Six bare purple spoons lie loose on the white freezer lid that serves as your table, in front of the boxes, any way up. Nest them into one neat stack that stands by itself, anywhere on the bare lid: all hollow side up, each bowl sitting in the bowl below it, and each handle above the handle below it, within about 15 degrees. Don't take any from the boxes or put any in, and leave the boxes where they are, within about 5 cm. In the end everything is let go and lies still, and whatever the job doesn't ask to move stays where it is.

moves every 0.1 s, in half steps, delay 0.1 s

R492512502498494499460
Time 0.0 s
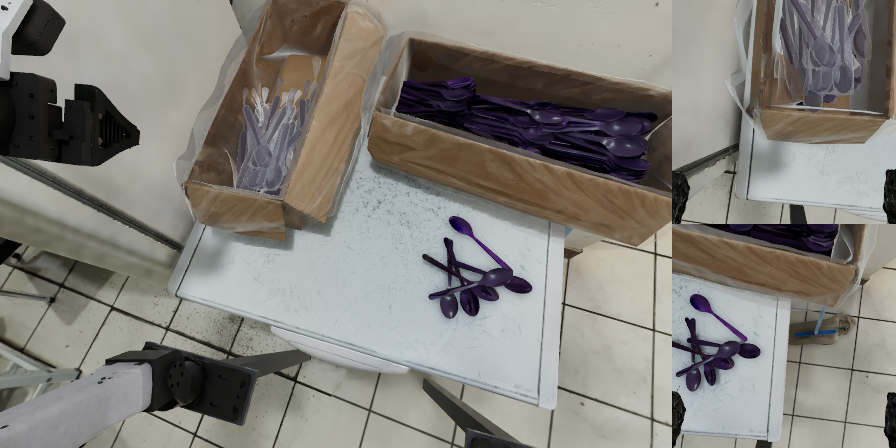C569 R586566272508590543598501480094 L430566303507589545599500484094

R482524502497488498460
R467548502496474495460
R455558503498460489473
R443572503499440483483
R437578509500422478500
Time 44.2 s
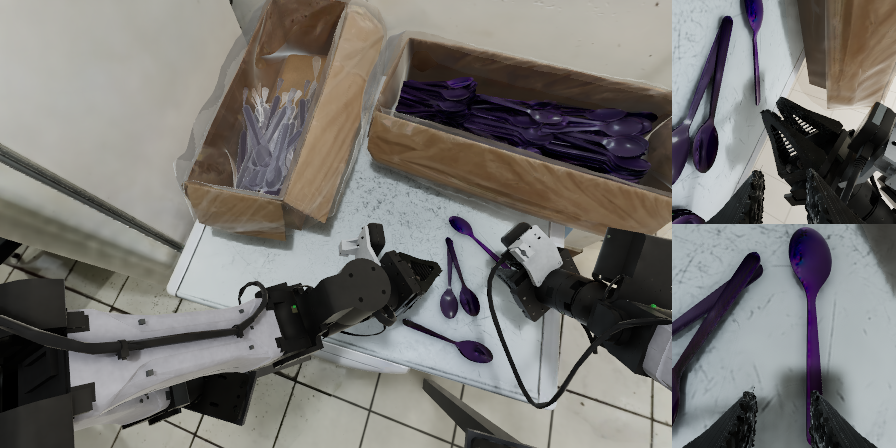C569 R559643284464579549577496564027 L531624275582546535533413536023

R503476528519494500500 L560442496495502461500
R504478527518494502500 L537452498497502472500
R505482522516496501500 L524460499500502478500
R503486517512498501500 L521466497501502484500
R501492510507498500500 L519470496503504485500
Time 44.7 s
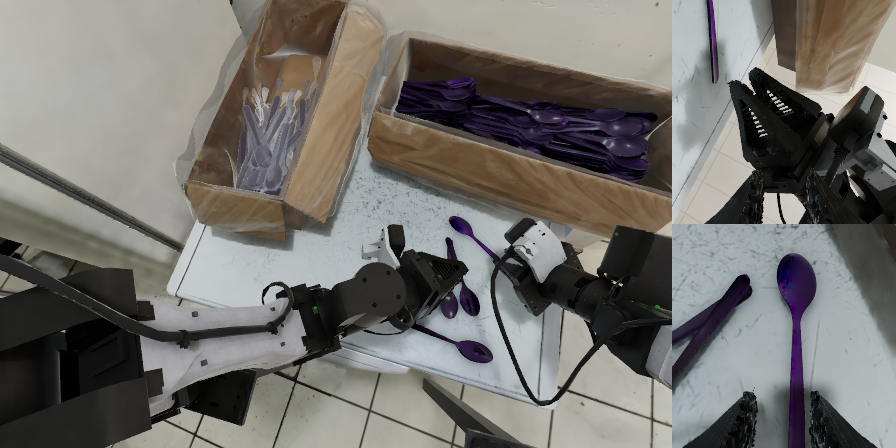C569 R559640287462575554575491565027 L538620274587535533521411540023

R499496504 L518472498502504487500
L516476498502502489500
L510484499500502493500
L506492499
hold
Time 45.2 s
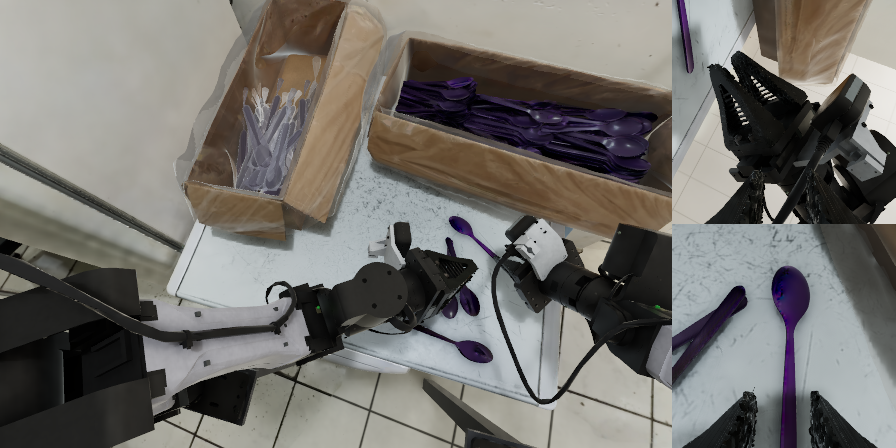C569 R559640288461574555575490566027 L540616274590530532516409539023

hold
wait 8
R507520507492502502500
R512540515486502503500
R512552518482502505500
R509552516483500503500
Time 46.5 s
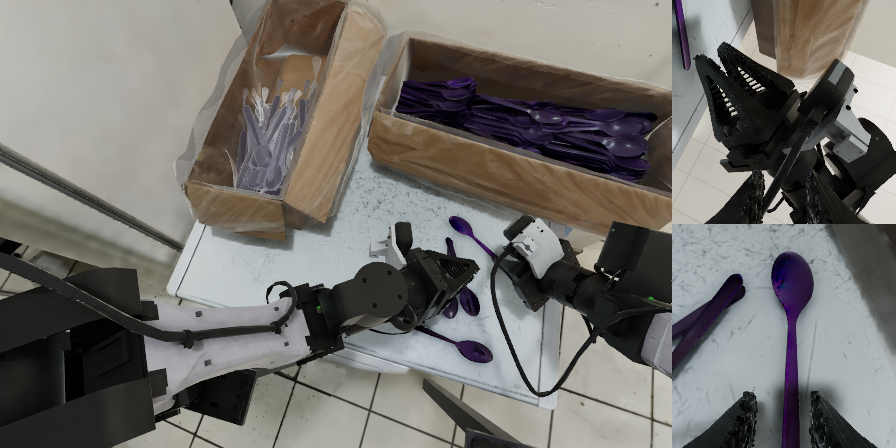C569 R559644288460576551575495565027 L540616274590530532516409539023

R505534511489500502500
R503524507492500502500
R504512505
R504510505
R502508504497500501500
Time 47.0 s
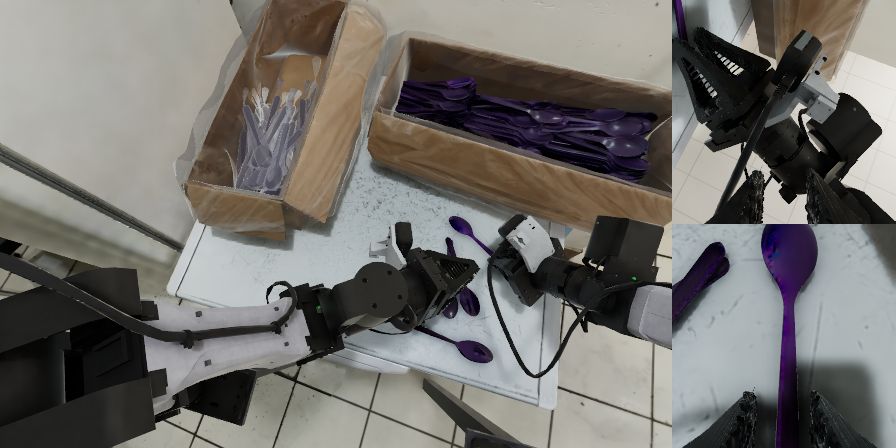C569 R560651289459579545576502565027 L540616274590530532516409539023

R501506506
R503502507
R501502506
R502502504
R502502504
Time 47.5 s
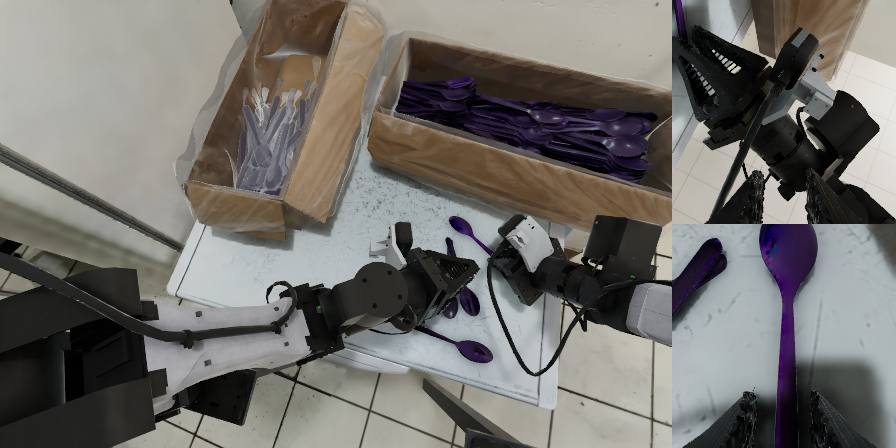C569 R560652289459579545576502565027 L540616274590530532516409539023

hold
hold
hold
hold
R501502498498500499473
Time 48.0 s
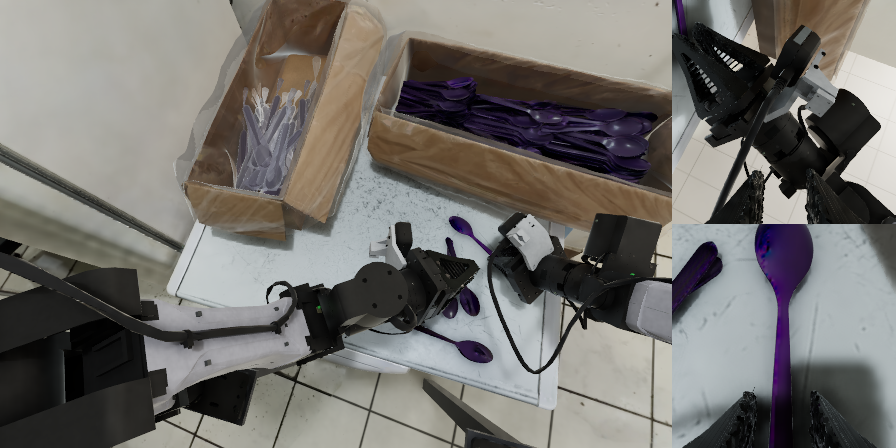C569 R560652290459579545576502565027 L540616274590530532516409539023

R501502498498500499473
R501502498498500499491
R501502496498500499493
R501502496498500499493
R501502496498500499493
R501490498502500497493
R501476498507500497493
R501456491507500497493
R498436484507500497493
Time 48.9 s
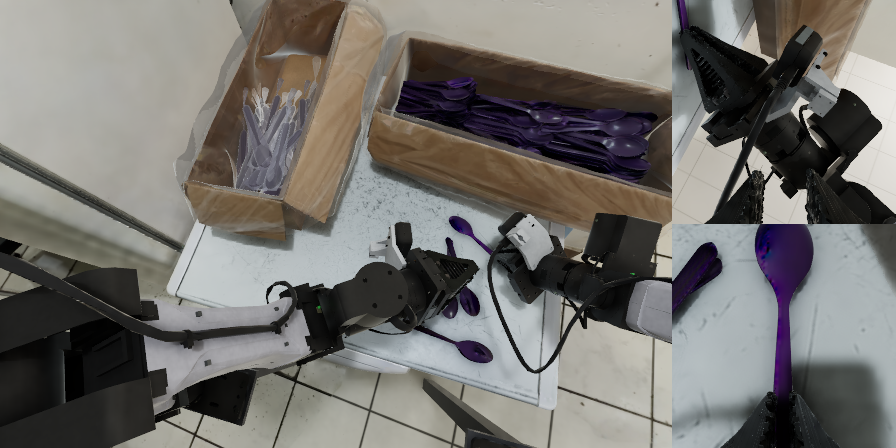C569 R560651290459579545576502565009 L540616274590530532516409539023

R495424471493514517493
R493428457478526536493
R489440445460540560493
R480438446454548577493
R475436450454552587493
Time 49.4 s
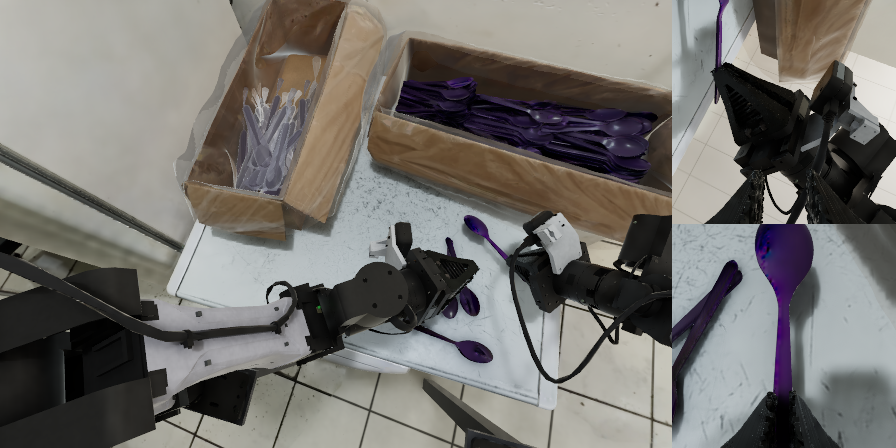C569 R563641284455578543583518553009 L540616274590530532516409539023

R473432453456554591493
R470432454457556594493
R468432457459558595493
R472432460459558598493
R473434458459558598493
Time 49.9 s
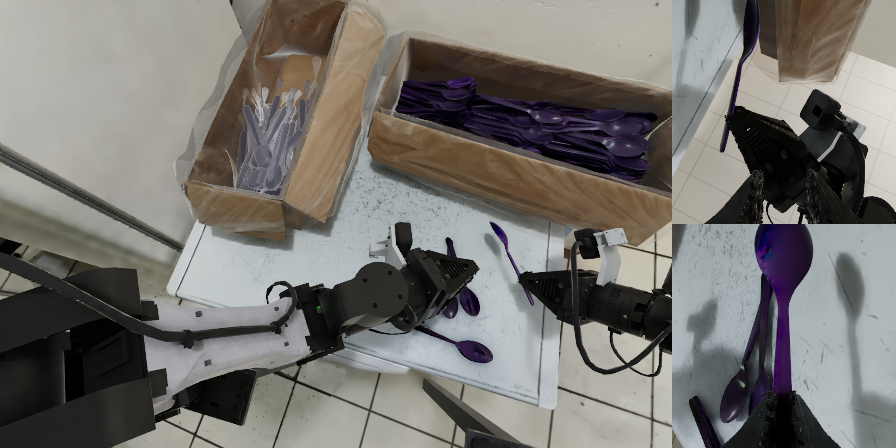C569 R564634276437564544574566510009 L540616274590530532516409539023

R472436452460558601493 L507510497
R468442447460556603493 L515518496
R469442449465550597493 L533524493
R474442456470546588493 L549522487
R476446479479536572493 L553504489503498492500
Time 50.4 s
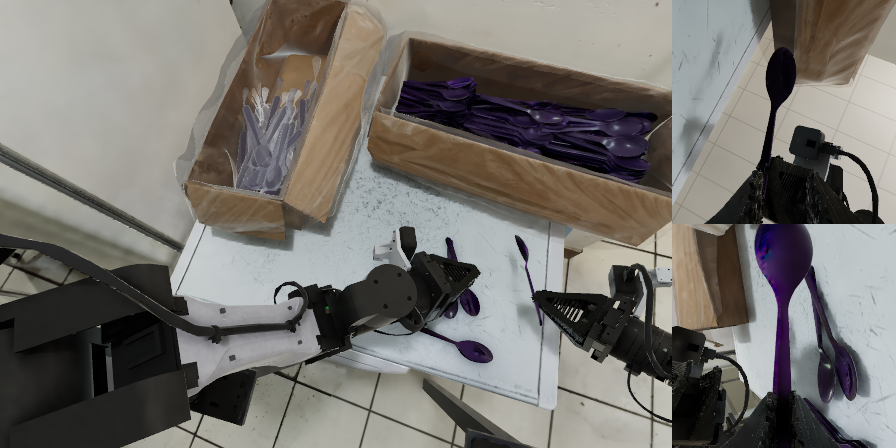C569 R564627267428539558525592470009 L544622272589534529521411540023

R477452499484528561493 L545492497504496491500
R478462507491518547493 L526482505505494489500
R482470505494514534493 L513480509504492491500
R484478502498510525493 L504484508503494492500
R484482499500506519493 L503486507503494492500
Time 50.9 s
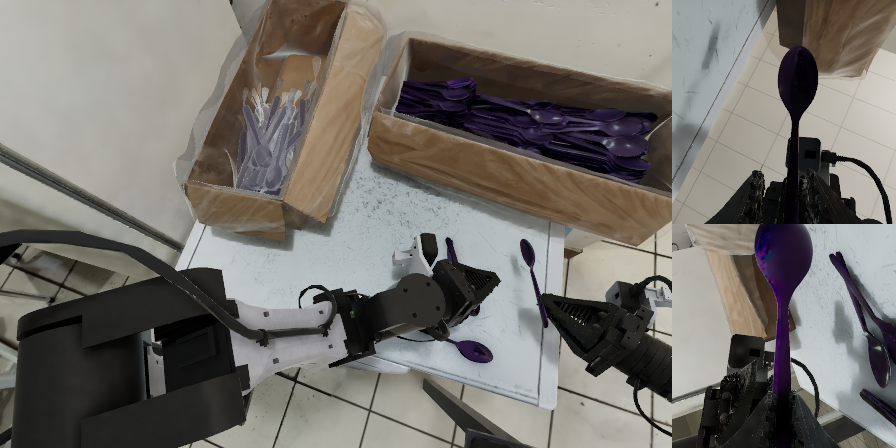C569 R563623266428530563504592461009 L550623271590533529521410539023

R487482501503504514493 L503486507503494492500
R487482501504504512493 L504486505503496492500
R488484499504504512493 L504486505503496492500
R490488501503502507493 L502490504502498494500
R496490502 L501494503
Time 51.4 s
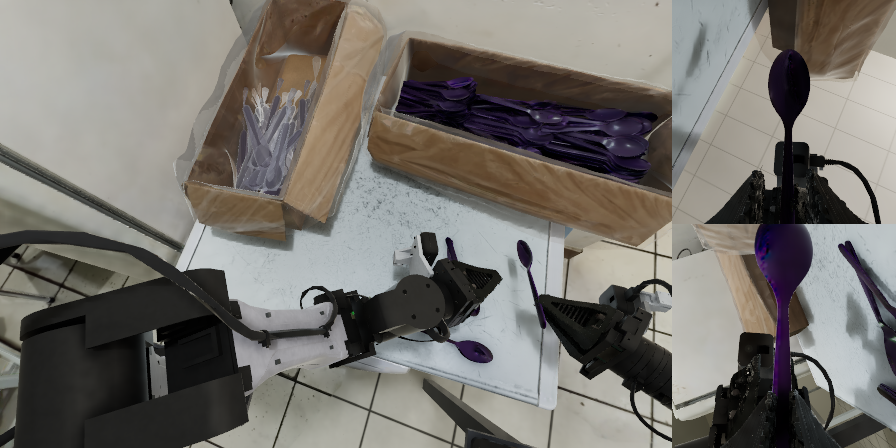C569 R562622266428525565496592460009 L550622272590531531518410539023

R499494502
hold
hold
L498504499
L498504499
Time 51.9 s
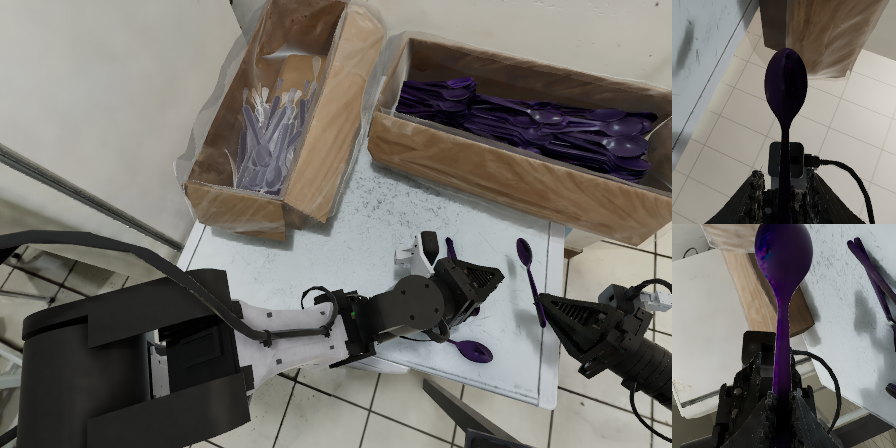C569 R561621266428524565495592461009 L550621272590529532516409538023

L498504499
L498504499
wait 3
L519504503
L542506506
L557506504500502500500
L559508498501504503500
L542514494499504504500
L528518494500504507500
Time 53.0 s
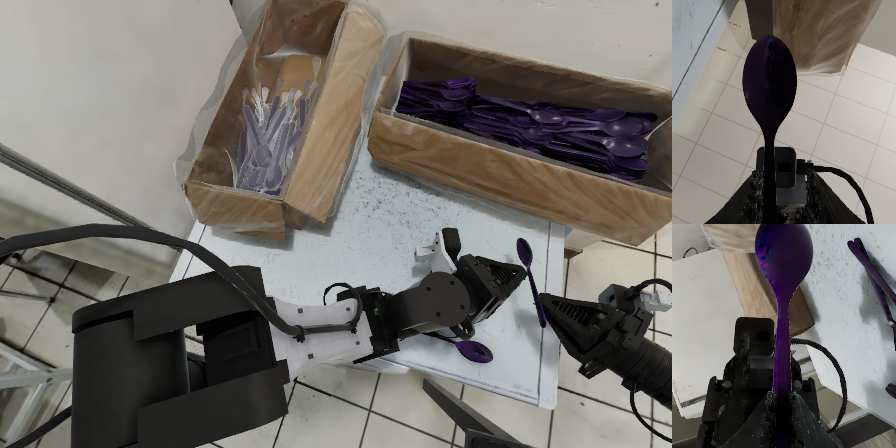C569 R561621266428524566495592462009 L560620272592525531513408537023

L515518496500502507500
L512518496500502507500
L511514495498502506500
L509512497498502506500
L505512496500502507500
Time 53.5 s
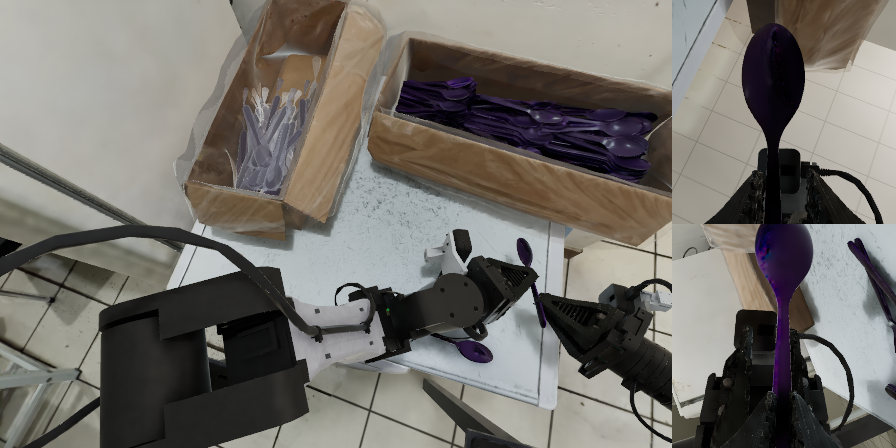C569 R561621266428524566495592462009 L562621272592526530513408537023

L504512498500500507500
L502514497500502507500
L502512497500500507500
L501512498
L501508498
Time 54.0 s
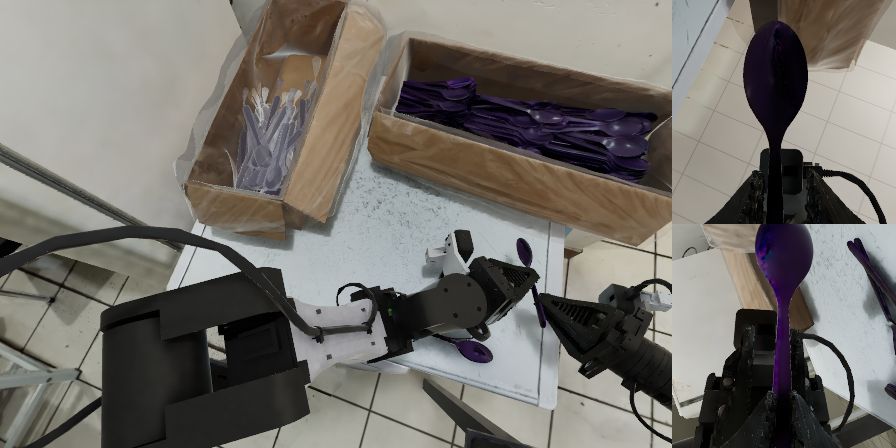C569 R561621266428524565496592462009 L563622272592527529515409538023

L500504500
hold
hold
hold
hold
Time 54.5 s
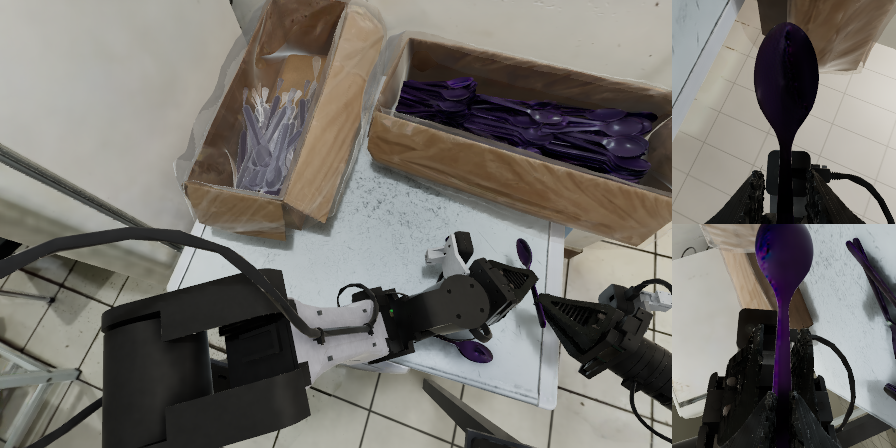C569 R561621266428524565496592461009 L563623271591529530516409538023

L502498501501502498478
L502498501501502498478
L500498500501502498493
L502498501501502498495
L500498500501502498495
L501498498501502498495
R500500500500500500522 L501498498
R500500500500500500522
